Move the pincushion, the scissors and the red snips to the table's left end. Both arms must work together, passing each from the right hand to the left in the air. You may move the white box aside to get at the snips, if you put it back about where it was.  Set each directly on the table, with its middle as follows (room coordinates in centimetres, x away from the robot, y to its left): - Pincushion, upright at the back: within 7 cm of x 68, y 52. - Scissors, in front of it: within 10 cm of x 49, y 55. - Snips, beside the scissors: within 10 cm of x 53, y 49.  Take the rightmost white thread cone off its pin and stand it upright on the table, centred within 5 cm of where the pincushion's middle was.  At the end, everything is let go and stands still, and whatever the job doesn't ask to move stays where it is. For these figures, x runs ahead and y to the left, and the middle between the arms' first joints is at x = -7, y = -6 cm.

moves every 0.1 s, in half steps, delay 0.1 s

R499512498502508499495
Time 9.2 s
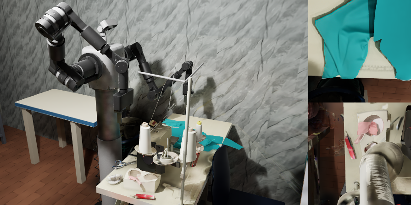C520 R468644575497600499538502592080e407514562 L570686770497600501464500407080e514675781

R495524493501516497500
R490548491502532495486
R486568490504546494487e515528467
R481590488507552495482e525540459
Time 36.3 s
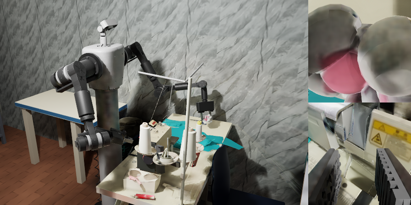C520 R469719656589540521523501403022e437668564 L615728769511595471592502539067e522671796

R456516369499508496500 L598520571499442496490
R459516366499508496500 L576528557499454496490e534462500
R461516365496508495500 L556536543499466496490e529466498
R459514366496508495500 L532544523497480499490
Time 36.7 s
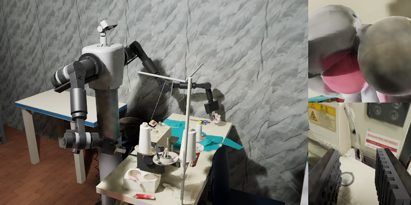C520 R460722629592537516516502401022e427659548 L634734783525594477570499571067e530664798

R459512364498508494500 L512550510498492501490
R461512365498508494500 L504540505
R462512367498508494500 L501528502
R472514365498508494500 L500516500
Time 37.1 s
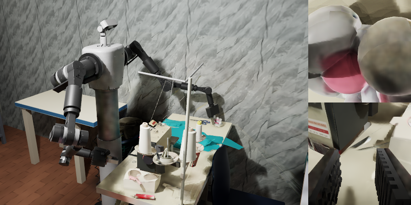C520 R452725602594533510510501401022e418649536 L637743785526594478565500576067e533660798

R485516365498508494500 L500510500
R503518367497508492500
R517520370497506492500
R531522386497506492500
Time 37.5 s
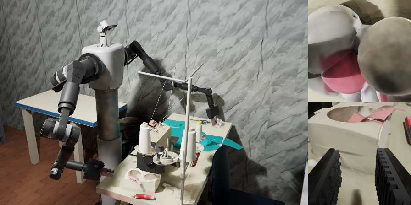C520 R450728574596528505505502400022e412641529 L637745785526594478564500576066e533660798

R542522404495504493500
R543522437
R543518461499502496500
R533512479 Le500498489
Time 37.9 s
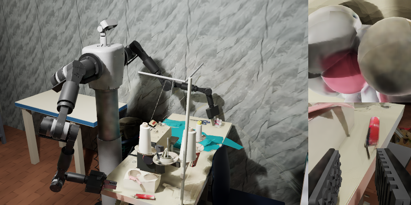C520 R458733556597525502502500400022e412638528 L637745785526594478564500576066e533659798

R523508492 Le500498487
R511506496
R504502501
hold
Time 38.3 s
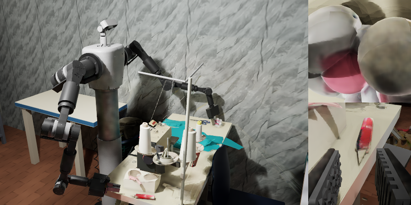C520 R462734554597524502502499400022e413638528 L638745786527594478564500576066e534659798

hold
hold
hold
hold
R508506499 L500500500500500500514
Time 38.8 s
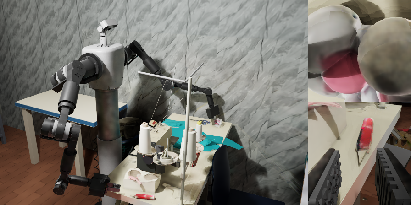C520 R462734554597524502502499400022e414639528 L638745786526594478564500576066e534659797

R515510499 L500498500500500500514
R529522498501498497500 L500498500500500500509
R542532498501498496500
R544532503 L497494503
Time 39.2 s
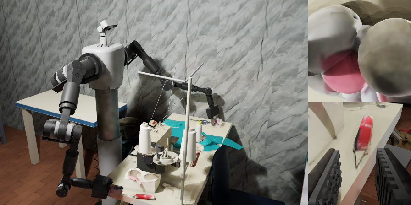C520 R466738553597523502502500400022e415641530 L637745786526594478564500576080e533659797

R542528504501500496500 L495488504
R537518501 L490468508
R531512504 L485450512
R529506502 L481428518
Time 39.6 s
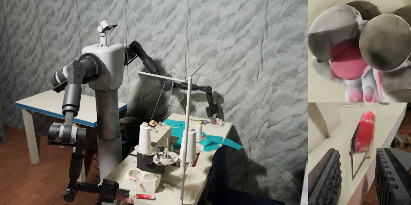C520 R474743553598521502502500400022e419646534 L636740787526594478565500576080e531661797

R529504502 L475412520
R520502501 L480412520
R513500502 L479420518
R506500500500500500479 L486440514e496502484
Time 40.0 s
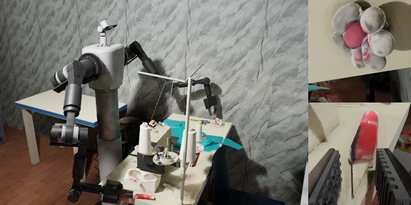C520 R479744554598521502502500400022e420646534 L631722791526594478565500576080e528665796

R502500499500500500479 L492462507e499498485
R500500500500500500493 L497482499
R500500500500500500494 L502496499
R500500500500500500494
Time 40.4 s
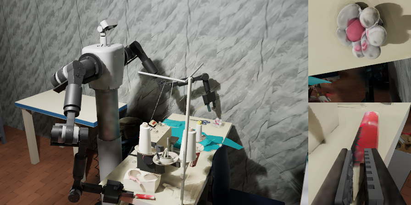C520 R479744554598521502502500400007e421646535 L629716793526594479564500576080e527666794

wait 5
R494498500 L494498496500504500500
R487494500 L491496493500508500500
R467486503 L481496483501514502500
R450480508 L473494474501520502500
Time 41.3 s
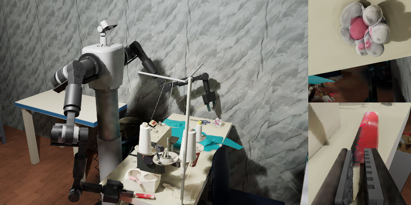C520 R478743554598520502502500400007e420646534 L628715792525594477568500574080e527666794

R423478515 L467494467500528500494
R400476524 L461492463500532500494
R384478532 L460492461501532502495
R377476536 L460492461501532502500
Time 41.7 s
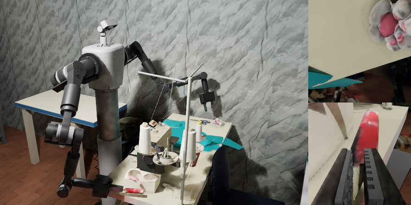C520 R462737559598519502502500400007e414645532 L620713785519594473582500558074e525668793

R380478546501496504494 L458490462501532502495
R387480552501494504494 L458490462498532501500
R410484569499488504494 L459490464498532501500
R426488589500484506494 L457492465501532502500
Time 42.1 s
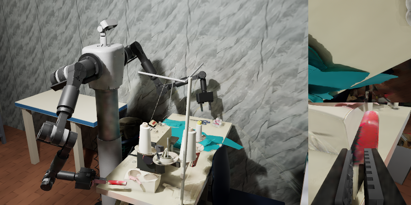C520 R439732569598520506506499400007e407649532 L612711776510594469593502536069e523670792

R461490602501482508494 L459492464500532500494
R489494615500480511494 L459492464498532501494
R518494619500484506494 L457492465498530501495e489506483
R536498621500486506494 L457490463500532500500e489506481
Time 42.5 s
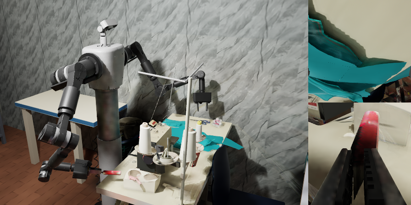C520 R431730591595527518519498402007e409653535 L602709769502594467599502512063e521671791

R542498621501486508494 L458490460498532501500
R547496623501488508494 L459490464498532501500
R549496623500488506494 L458490466500532500494
R548496625500488506494 L455490465499532498494
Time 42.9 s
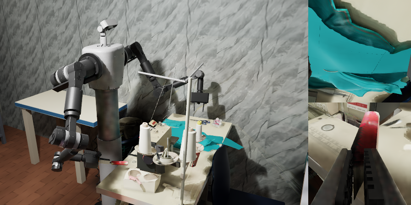C520 R440731616590533528530499404007e418657542 L593707761493594467599503487060e519672788

R550492624500486506494 L455490465497532499494
R550488624500484506494 L455490465498532501500
R553482621499480504494 L455488465498532501500
R554476619501478502494 L457490465497532499500
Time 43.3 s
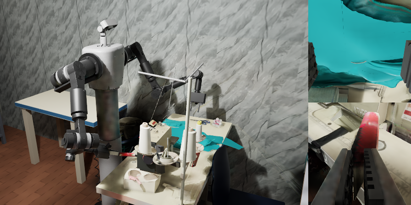C520 R449730642585539537540499409007e429662552 L584704754485594468593502463053e518673786

R558470617501478502494 L458490466497532499500
R560466618501476502494 L454490468498532501500
R562466618500480500494 L455490465498532501495
R563466615500484500494 L455490465497532499495
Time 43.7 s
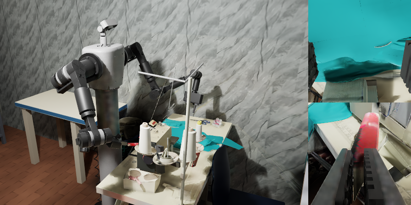C520 R461726666576541550555499416007e444660562 L574702747478593471581501442051e516674784

R561466614503490501494 L456488467497532499500
R563466613502494499494 L456488467498532501500e500502500
R567466614 L454488468497534499500e501502502
R571464608502500499494 L455490470497534499500
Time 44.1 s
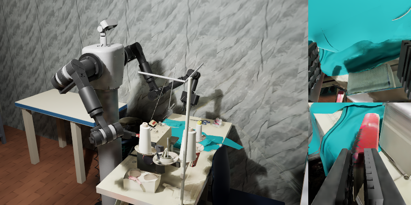C520 R474720689572543555560500420007e455660576 L564699739471593475564499423048e515674782

R580464596500504500494 L457490469498532501500
R589462593502506499494 L456488467496532499500
R597462579504508499494e530492566 L459494470496528499500
R607466572501510497494 L461498474498524501500
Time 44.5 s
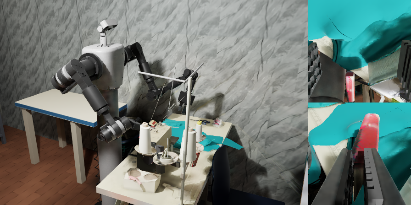C520 R492714708574543552558500418007e464659591 L555697733467592481544497410048e515675781

R612474557501512497494 L467504480500516500500e497506510
R618476549502512499494 L473512484499512498500e498508518
R610484534500510500494 L482518496500506500500
R598488524501510497494 L486518497
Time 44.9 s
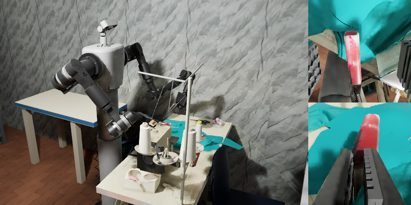C520 R515711719578543546551500414007e470656603 L549698729465592484533496406048e513676781

R567494514501508497494 L490514497
R544496510 L493510498
R521498505 L497504499e503502514
R507498502e496508501 Le505500513
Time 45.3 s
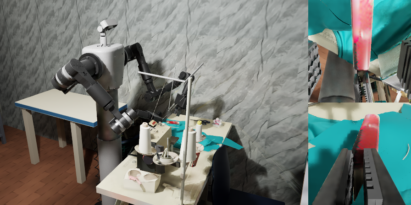C520 R528710721580542543547500412007e472654608 L547701729464592484533496406048e512677782

Re494510500 L501500504
hold
hold
hold
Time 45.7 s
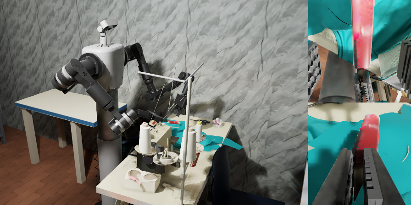C520 R528710722580542542547500412007e472654608 L547701729464592484533496406048e512677783

L496508499
L490514497
L481528490499500498500
L474540486
L471546489
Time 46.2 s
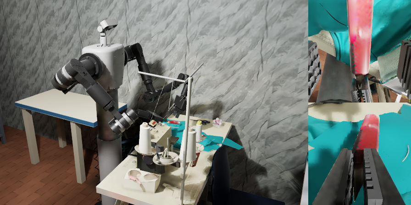C520 R528710722580542542547500412007e472654608 L545705727465592484533496406048e510679784

L473544491e482516521
L480536492e489512521
L487532500500502500500
L491522499
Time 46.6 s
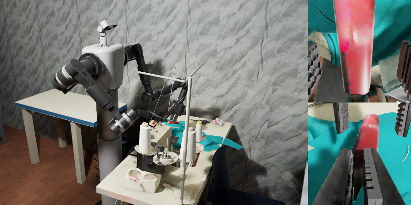C520 R528710722580543542547500412007e472654608 L540713725465592483533495406048e506682786

L494514500
L497506499500500500460
L498502501500500500460
L500502500502500499468
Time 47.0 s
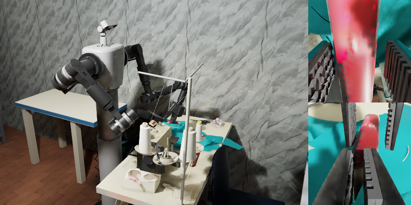C520 R529710721580543542547500412007e472654608 L539715724466592483533494406026e505683787

L500502500500500500480
L500500500500500500480
L500500500500500500480
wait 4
R500500500500502500524
R499500498500502500524
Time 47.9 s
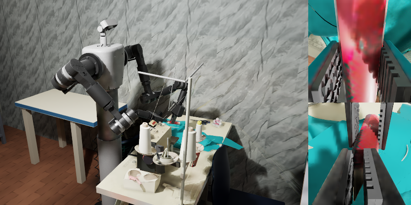C520 R529710721580543542546500411011e472654608 L539715724466592483532495405021e505683787

R500500500500500500514
hold
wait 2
R495500498 L505500502
R492498495 L510500505
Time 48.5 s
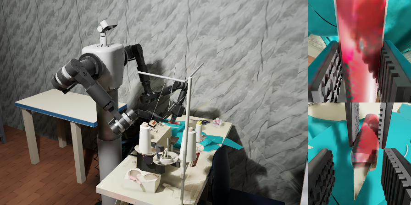C520 R528710721580543542546500411030e471655608 L539715724466592483532495405021e505683787

R470496488 L524502514502496499490
R451494484 L538504522502494499490
R425498476 L553508534504482501490
R404498471501498502500 L564510542506468500490
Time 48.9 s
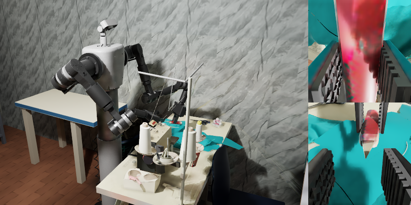C520 R521707720581542542546500411030e470656605 L545716728466592483536496407021e507682789

R393508458499498503516 L569514549508452499490
R395514445498500501516 L566518553510442498490
R400522430501502502525 L562520554511438500490
R408528417501504502521 L562520552511436500490
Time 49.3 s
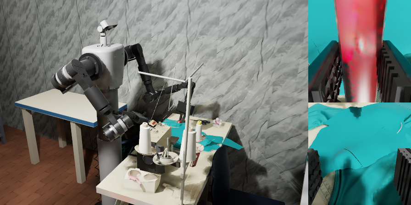C520 R500708710581541542546500411053e464661597 L559719738474594477568501427021e508682793

R421520401500502500519 L562520552511436500490
R429510392500500500512 L561520556510436498490
R442496383501498497505 L559518557508436499490
R449486378501496496500 L559518557508434499490e493500486
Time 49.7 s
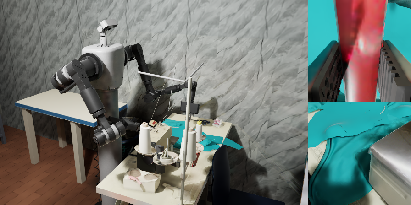C520 R483709690581539543546501411079e456663581 L573723749487596475595505468021e506683793

R456482373500496494500 L559518555508436499490e495498481
R458478373502494493500 L557518552506436500490
R460480372501494496500 L557516556506436500490
R460478372500496494500 L557516558508436497490
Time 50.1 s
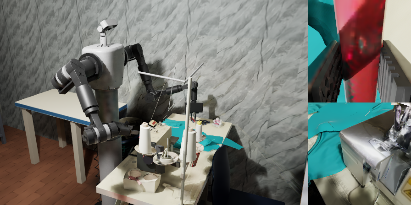C520 R473704666581534548550501414079e449651558 L586728763499598478598505519021e506683791

R465472370500496494500 L555520557508438497490
R469470369500494494500 L552522554506440498490
R480464369500494494500 L539532541504454499490
R483464366500496494500 L529542532504466499490
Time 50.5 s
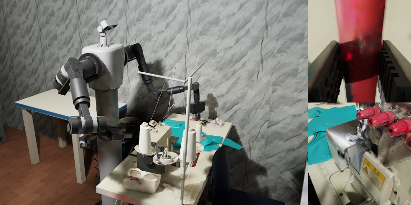C520 R465697641580529553555502417079e439631537 L598733774510598485580501561021e507681790

R490460367501496491500 L513548519502482499490
R488460368499494492500 L505552507500492500490
R491458369499496492500 L499542503
R491456369502496493500 L496530501e496500489
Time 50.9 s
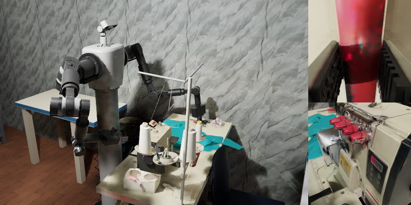C520 R461688616578523558560502420079e426605524 L602742777513598488571499570021e507681789

R492456369499494492500 L498520501e497498486
R495454370498494490500 L497512497
R509452378501496491500
R521452384502496493500
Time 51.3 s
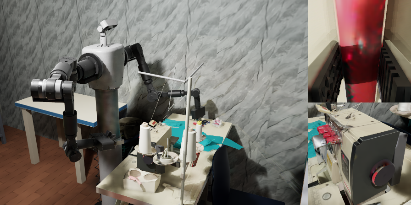C520 R459679590576518563564502423079e413585520 L601745778513598488570499571021e506681788

R541448391501496491500
R558446396501496491500
R564452413502496493500
R564456425500498494500
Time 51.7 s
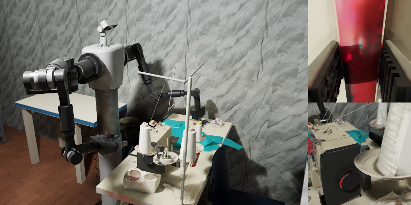C520 R467669567575513565565502424079e408575521 L601745778513598488570499571021e506681788

R556470454501498496500
R549478476
R532492495
R522498507
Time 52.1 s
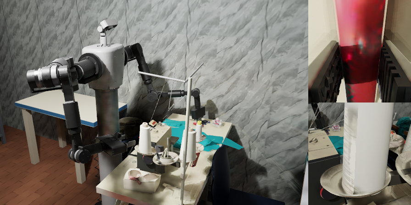C520 R478663558574511566567501425079e412572522 L601745778513598488570499571021e506681788

R509500507
hold
hold
hold
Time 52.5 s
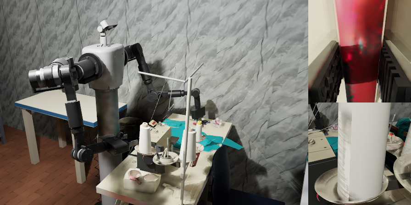C520 R480663559574511566567500425079e414572523 L601745778513598488570499571021e506681788

R509502507 L502500499500500500522
R519502517 L500500500500500500522
R536504534 L500498500500502500514
R549506546
R549506548 L501492502
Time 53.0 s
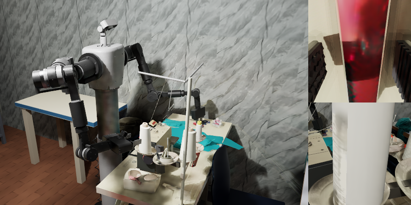C520 R485664563575511566566500425079e417572524 L601746778513598488571499571042e506681788

R546506545 L498486501
R540506539 L495466504
R531506533 L494446507
R521504522 L493424509
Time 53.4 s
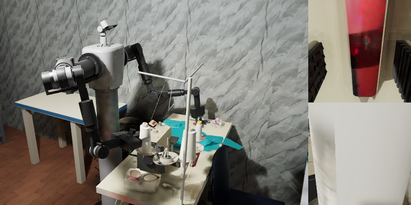C520 R494665571574511566566500425079e425573526 L600741779512599488571500570042e506681788

R514502514 L491404510
R507500506500498500460 L495404508e514488480
R501500502500498500460 L495414508e515486482
R500500500499500498460 L497438503
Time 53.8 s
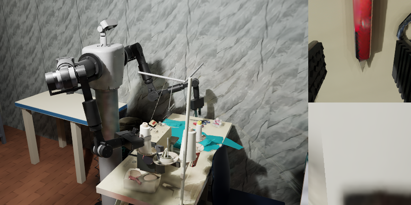C520 R497665574574511566567500426060e427574527 L597723781511599488571500570042e508680786

R500500500499500498460 L499462503
R500500500500500500460 L501482502
R500500500500500500460 L502494499
hold
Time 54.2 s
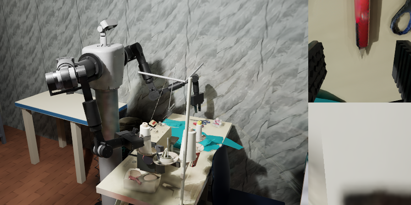C520 R497665574574510567567500426057e427574527 L597716782512599488571500571042e509678784

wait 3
R500496500
R500490500
R500470500
R502452499
R502426499
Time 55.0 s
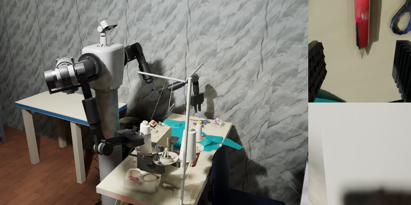C520 R497662575574511567567500426057e426570528 L597716782512599488571500570042e509678784

R502408499
R499392498
R497392499
R479410506
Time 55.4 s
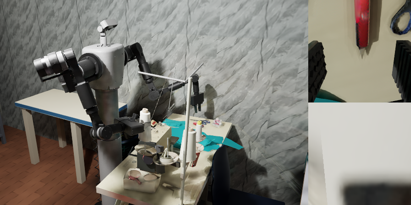C520 R497644575573511567567501426057e416556529 L597716782512599488571500570042e509678784

R459436511
R435484515
R418520521
R415560525
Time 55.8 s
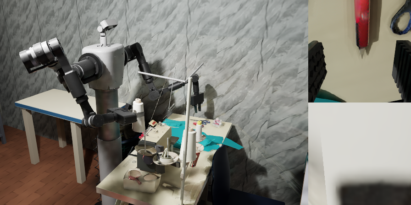C520 R486635578573511567568499426057e403549530 L597716782512599488571500570042e509678784

R418582526
R423602528e503588461
R431610532e520600463
R438614529
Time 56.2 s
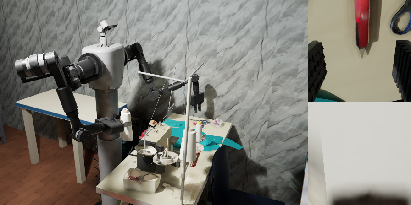C520 R470652584573510567568498426057e402562524 L597716782512599488571500570042e509678784

R440620528504502505490
R446626526504500505490
R448632526502500506490
R452630526
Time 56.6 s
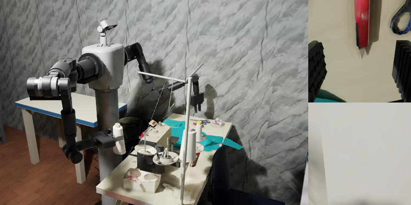C520 R459676588574509566567498425057e412587520 L597716782512599488571500570042e509678784

R455628523
R464624519
R470618517
R480604514
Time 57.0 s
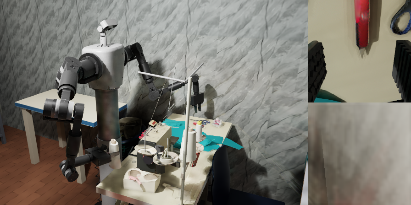C520 R452701591575510566566499425057e422614524 L597716782512599488571500570042e509678784

R487592511
R495574508
R494558507
R497540503
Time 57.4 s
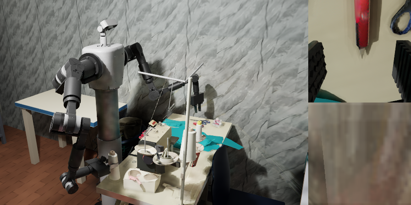C520 R450719592574511566567499425057e425631530 L597716782512599488571500570042e509678784

R497526503
R499514503
R499508503
hold
